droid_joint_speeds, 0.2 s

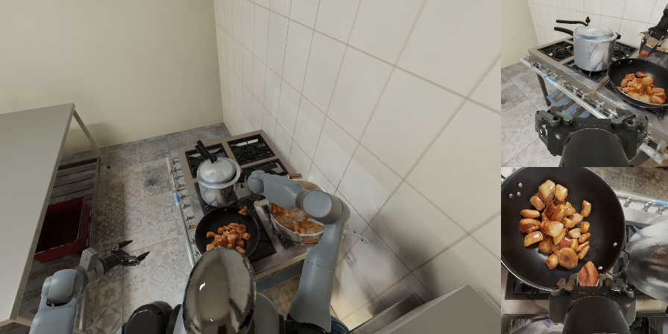R joints -120 -78 75 78 53 -6 -49, 562 11 167, 11 23 -97, 84 50 21, 41. L joints 130 -52 -110 -123 -51 34 52, 297 440 235, 74 -33 -59, -40 -92 0, 103. Camera -97 -58 1174, 70 4 -71, 8 -100 2

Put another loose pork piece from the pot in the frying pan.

[-0.28, -0.20, 0.08, 0.12, -0.02, -0.11, 0.52, 0.66, 0.00, 0.00, 0.00, 0.00, 0.00, 0.00, 0.00, 0.00]
